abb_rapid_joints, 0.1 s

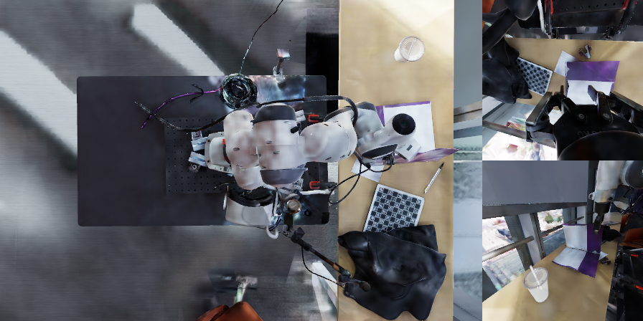R joints 14 0 -9 -140 -21 144 18, 503 16 206, 12 -19 -97, -6 98 -20, 58. Camera -12 -57 2005, 0 1 -100, 100 2 0
MoveAbsJ [13.8,-0.3,-8.9,-140.1,-21.5,144.2,17.7], vmax, fine, tool0;
g_MoveTo 58.2;

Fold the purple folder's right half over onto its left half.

MoveAbsJ [19.3,7.1,-4.6,-134.0,-35.3,135.0,38.0], vmax, fine, tool0;
g_MoveTo 57.8;
